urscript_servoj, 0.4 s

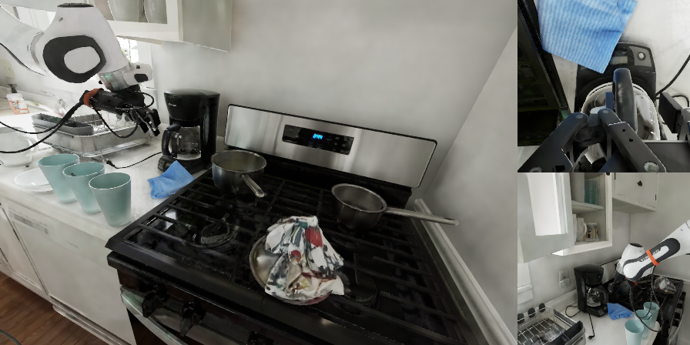R joints -30 -8 37 -135 8 155 -3, 597 74 194, 45 5 -89, -10 100 1, 48. Camera 149 -575 423, 81 40 -44, 49 -87 11
servoj([-0.5256, -0.1342, 0.6507, -2.3479, 0.1403, 2.7118, -0.0536])
rq_move(117)

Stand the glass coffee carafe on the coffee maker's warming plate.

servoj([-0.5151, -0.1689, 0.6398, -2.3700, 0.1875, 2.6881, -0.0983])
rq_move(116)
